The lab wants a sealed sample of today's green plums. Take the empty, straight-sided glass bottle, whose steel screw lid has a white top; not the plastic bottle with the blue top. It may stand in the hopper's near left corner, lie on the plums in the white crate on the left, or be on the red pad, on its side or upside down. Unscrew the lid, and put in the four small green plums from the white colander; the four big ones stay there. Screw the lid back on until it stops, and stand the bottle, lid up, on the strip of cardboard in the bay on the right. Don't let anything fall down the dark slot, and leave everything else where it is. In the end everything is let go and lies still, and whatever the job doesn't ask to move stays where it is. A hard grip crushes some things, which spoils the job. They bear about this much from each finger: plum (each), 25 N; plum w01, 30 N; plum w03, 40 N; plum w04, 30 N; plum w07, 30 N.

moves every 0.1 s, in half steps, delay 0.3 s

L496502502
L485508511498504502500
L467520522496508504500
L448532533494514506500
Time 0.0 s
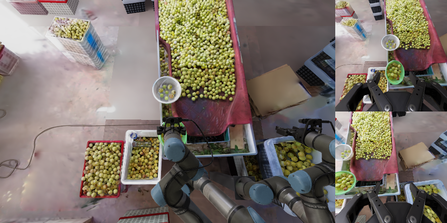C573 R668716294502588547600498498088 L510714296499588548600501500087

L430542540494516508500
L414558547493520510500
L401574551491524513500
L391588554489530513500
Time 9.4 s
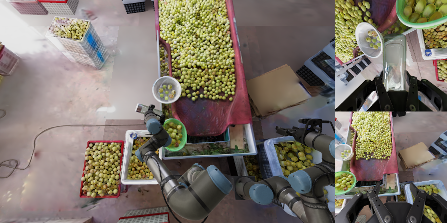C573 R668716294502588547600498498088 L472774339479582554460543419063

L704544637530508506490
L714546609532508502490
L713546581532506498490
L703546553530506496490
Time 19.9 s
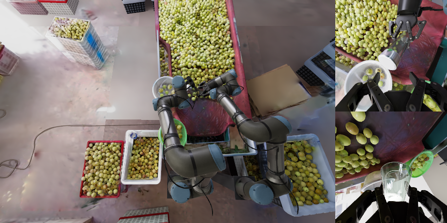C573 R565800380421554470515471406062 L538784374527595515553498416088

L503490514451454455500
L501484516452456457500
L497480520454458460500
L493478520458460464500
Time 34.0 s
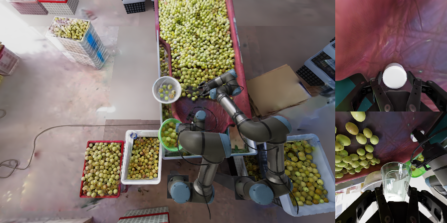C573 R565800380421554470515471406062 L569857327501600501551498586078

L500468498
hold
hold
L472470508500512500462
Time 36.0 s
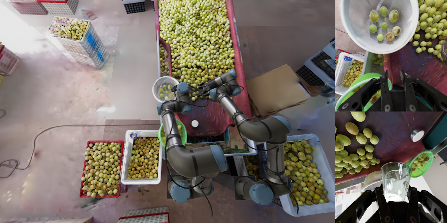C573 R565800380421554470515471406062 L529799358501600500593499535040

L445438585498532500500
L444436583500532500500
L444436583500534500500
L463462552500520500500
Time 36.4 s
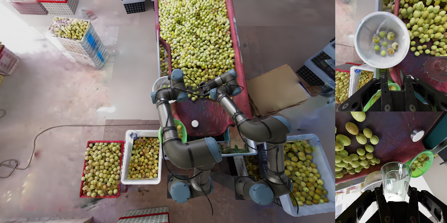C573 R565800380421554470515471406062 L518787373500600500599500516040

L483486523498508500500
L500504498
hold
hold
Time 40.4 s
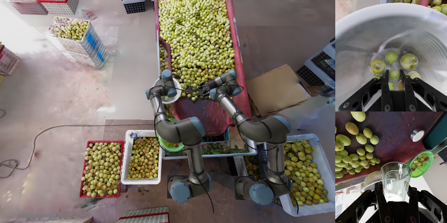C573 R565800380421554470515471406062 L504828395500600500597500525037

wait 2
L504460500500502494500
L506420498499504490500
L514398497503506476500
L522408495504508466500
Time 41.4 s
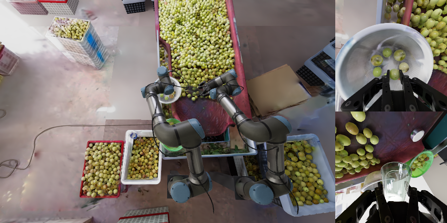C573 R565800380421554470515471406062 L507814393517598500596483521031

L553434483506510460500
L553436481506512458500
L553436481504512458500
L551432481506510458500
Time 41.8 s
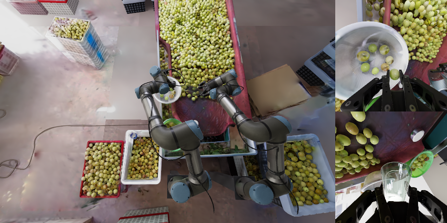C573 R565800380421554470515471406062 L516802390543590501589457514031

L551432481506510460500
L551434481506510460500
L555436485504512460500
L557440489504510458500
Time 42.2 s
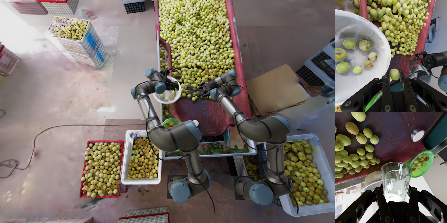C573 R565800380421554470515471406062 L526791386566575499575434507031

L550458493503506474500
L540472498503502490500
L524486499
L514490499
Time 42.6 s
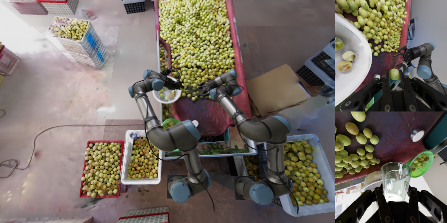C573 R565800380421554470515471406062 L536780383583556496556417501031

L506496500
L506498502
L506498502
L508498500
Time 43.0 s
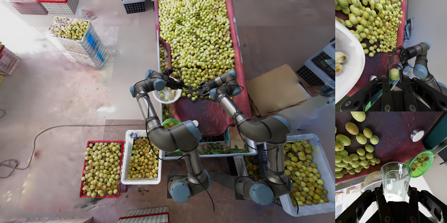C573 R565800380421554470515471406062 L540779383584554496554416500031

L508500500
L508500500
L506498500
L504496500
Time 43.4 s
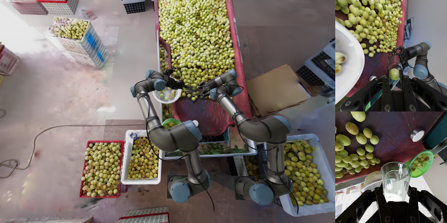C573 R565800380421554470515471406062 L541779383584554496554416499031

L504494500
L502494500
L502494500
hold
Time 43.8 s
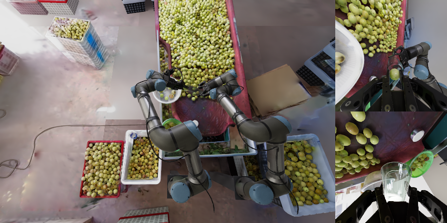C573 R565800380421554470515471406062 L541780383584554496554416500031

hold
hold
hold
hold
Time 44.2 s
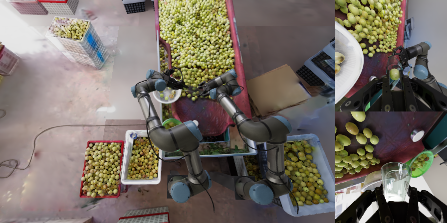C573 R565800380421554470515471406062 L542779383584554496554416499031

L500500500500500500509
L500500500500500500509
L500500500500500500509
hold
L478484501
L456468502
L436456503
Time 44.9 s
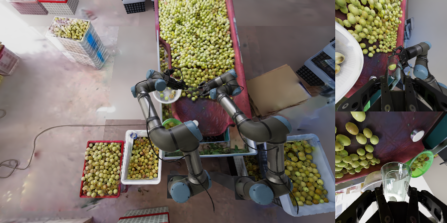C573 R565800380421554470515471406062 L542779383584554496554416499040

L436462503
L458478502
L482494501
L498504500
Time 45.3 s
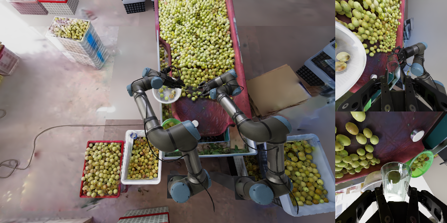C573 R565800380421554470515471406062 L534773383584554496554416499040

L498504500
L498504500
L498504500
hold
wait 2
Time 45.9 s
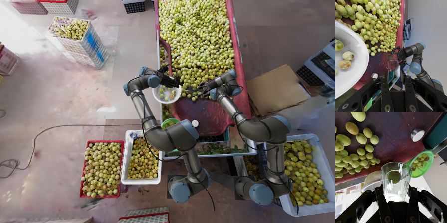C573 R565800380421554470515471406062 L531770384584554496554416499040

hold
L500506500500502502500
L496522500506508508500
L492544500515516515500
L490566501521524523500
L484584505528530529500
L476596509532534536500
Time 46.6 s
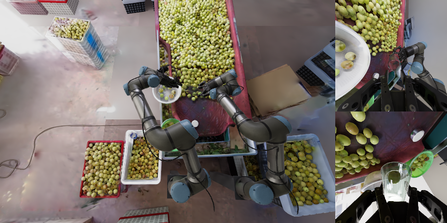C573 R565800380421554470515471406062 L530773384582557495557418496040

L467604518536540540500
L459606524537542546500
L452602533539544550500
L446596537537542552500
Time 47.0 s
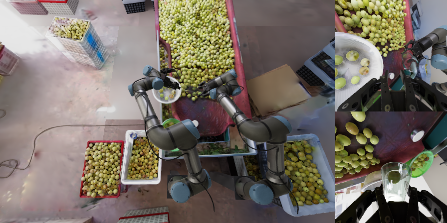C573 R565800380421554470515471406062 L526788385568573493568434469040

L444582545535542552500
L442568547533538552500
L445552549533536552500
L448538545529530551500
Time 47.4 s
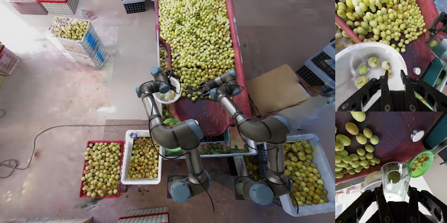C573 R565800380421554470515471406062 L516807391539592498571468438040

L456524542525526547500
L462514534520522539500
L469506528518518533500
L479502519511512523500
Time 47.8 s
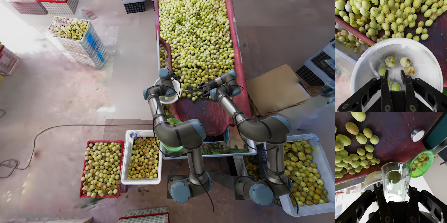C573 R565800380421554470515471406062 L505816400508599512560505420040

L491500511507506516500
L498502504502502506500
L502500500
hold
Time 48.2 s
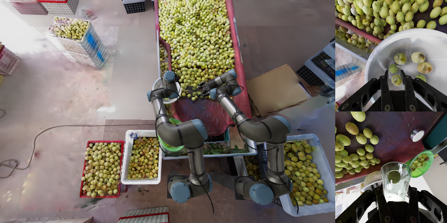C573 R565800380421554470515471406062 L500817405490597522549524416040

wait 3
L498520506
L493558514
L491576517
L492552508
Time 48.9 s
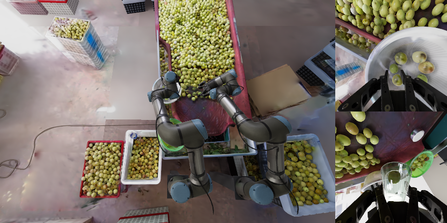C573 R565800380421554470515471406062 L500817405489597523548525416040

L496516502
hold
hold
hold
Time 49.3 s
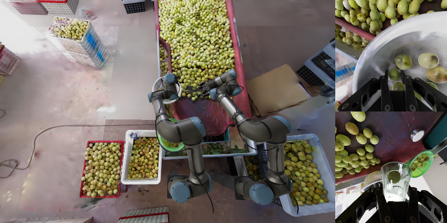C573 R565800380421554470515471406062 L499827408489597523548526416040

L498502500500500500492
L498502500500500500492
L498502500500500500492
hold
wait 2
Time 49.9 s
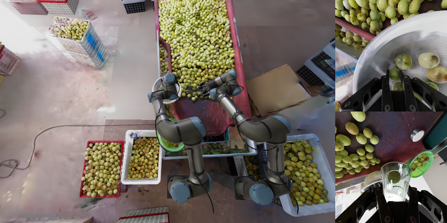C573 R565800380421554470515471406062 L499827408489597523548526416033

L505466490498498496500
L511430481496494492500
L517418477489486483500
L519432481485480477500
L523446483480476471500
L527446481480476471500
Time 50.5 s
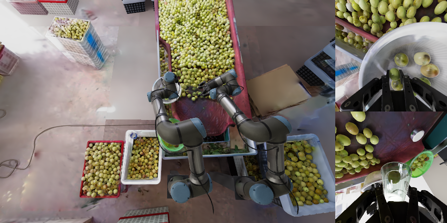C573 R565800380421554470515471406062 L500820405492598520551522417033

L531450480482476471500
L533454478482476471500
L535456478482476471500
L537456478480476471500
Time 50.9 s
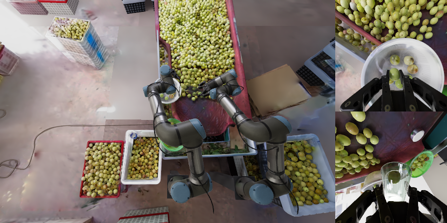C573 R565800380421554470515471406062 L504811402507599508564501424033

L539460476480476471500
L539464476480476471500
L539464476480474471500
L539464478480474471500
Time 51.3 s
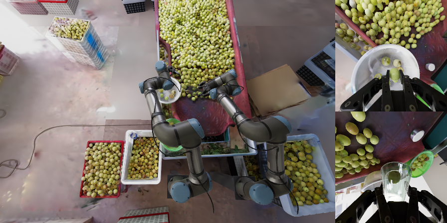C573 R565800380421554470515471406062 L511803397525597499574480435032

L539464478480476469500
L539464478482476469500
L539462478480476471500
L539462476480476471500
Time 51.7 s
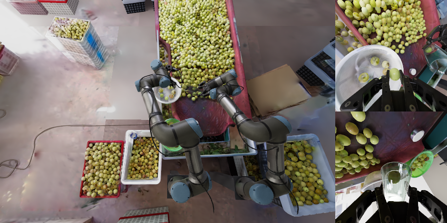C573 R565800380421554470515471406062 L518796393544590492577458452032

L539458478480476471500
L539460478482476471500
L539458478480476471500
L539458478480476471500
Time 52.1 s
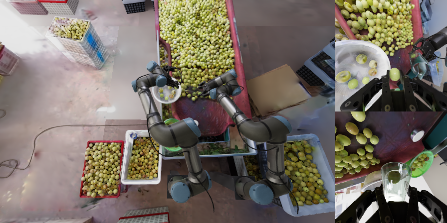C573 R565800380421554470515471406062 L525790389562578490573439470033

L541458482480476471500
L545460488482476471500
L542466494489484481500
L536472496496494492500
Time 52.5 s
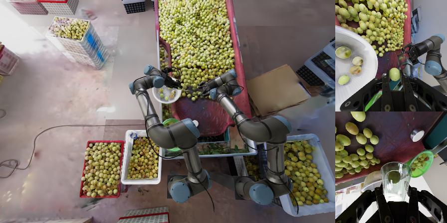C573 R565800380421554470515471406062 L532783385577564491563423489032

L522484497
L514492497
L506498500
L508498500
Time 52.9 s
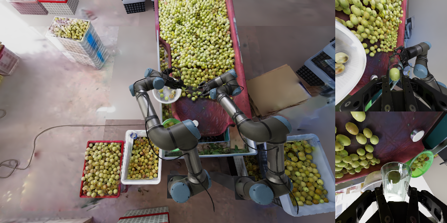C573 R565800380421554470515471406062 L539778384584555494555416499032

L508500500
L508500498
L508498498
L508498498
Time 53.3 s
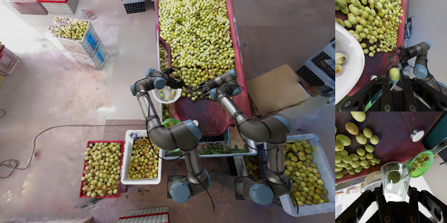C573 R565800380421554470515471406062 L540778384583555494555416499032

L508498500
L506498500
L504496500
L502496500
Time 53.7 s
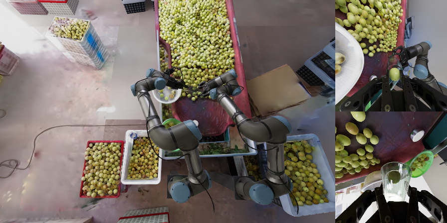C573 R565800380421554470515471406062 L541779384583555494555416499032

L502496500
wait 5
L500500500500500500509
L500500500500500500508
L500500500500500500508
hold
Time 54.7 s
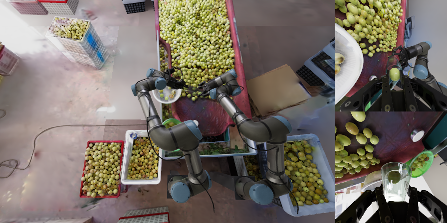C573 R565800380421554470515471406062 L542779384583555494555416499033

L478484501
L456468502
L436456503
L436462503
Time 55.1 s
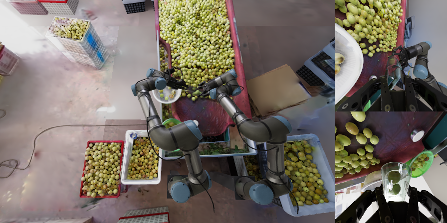C573 R565800380421554470515471406062 L542778384583555494555416499041

L460480502
L482496501
L498506498
L498506500
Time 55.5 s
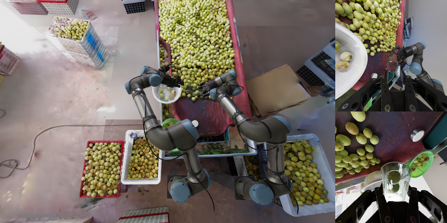C573 R565800380421554470515471406062 L532770384583555494555416499041

L498506500
L498506500
L498504500
hold
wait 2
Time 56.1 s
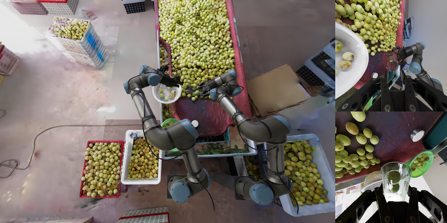C573 R565800380421554470515471406062 L531770384583555494555416499041

hold
L500508498498500502500
L496526492497504510500
L491556484491508523500
L485584479488512535500
L473606477484512545500
L459616482485512555500
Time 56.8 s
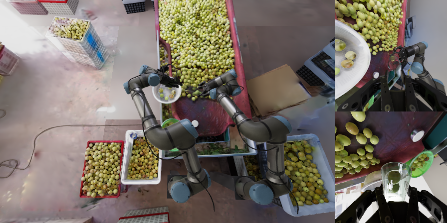C573 R565800380421554470515471406062 L530773384581558492558419499041

L445620489487510563500
L434616498492506569500
L422606506494502570500
L417590517498498572500
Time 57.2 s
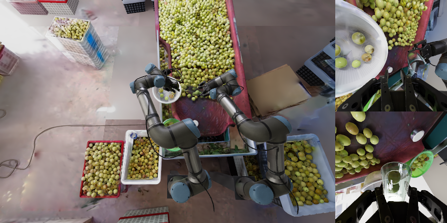C573 R565800380421554470515471406062 L524792380559578481580440500041

L417572527502494570500
L424552530508492566500
L434534530511490557500
L445522527511490547500
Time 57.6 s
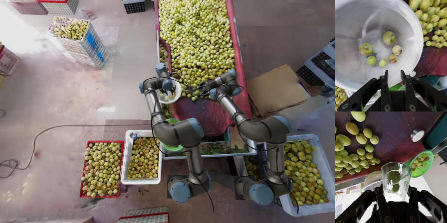C573 R565800380421554470515471406062 L509811382518596478598481501041

L461512520510492536500
L479506513505494522500
L492500504503498510500
hold
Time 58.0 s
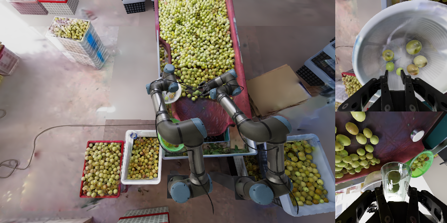C573 R565800380421554470515471406062 L496817387485598484598517507041

hold
hold
hold
L496522498
